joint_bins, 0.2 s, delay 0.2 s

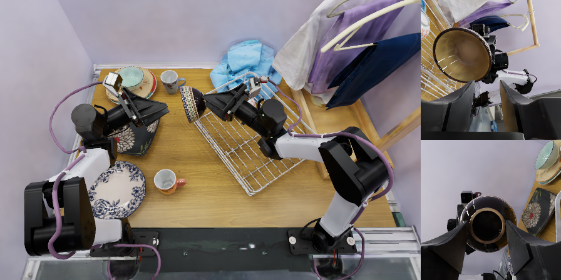R joints 33 103 50 63 -18 76, 373 40 249, 62 77 17, 32 -5 -95, 53. L joints 6 79 36 59 64 -87, 319 171 285, 52 -85 11, -30 -6 95, 38. Camera -111 42 853, 49 -1 -87, -1 -100 0

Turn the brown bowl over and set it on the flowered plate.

128 128 128 128 128 128 40 128 128 128 128 128 128 114
